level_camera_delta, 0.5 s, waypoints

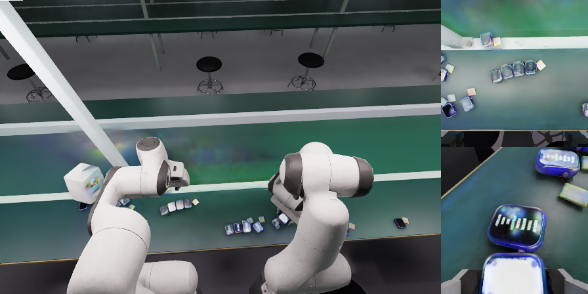R 312 1089 424, -28 93 -26, -66 1 75, 50. L -226 793 429, -2 100 0, 100 2 5, 78. Camera 1107, -1 78 63, 100 1 0

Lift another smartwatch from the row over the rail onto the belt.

R510462518500506500495
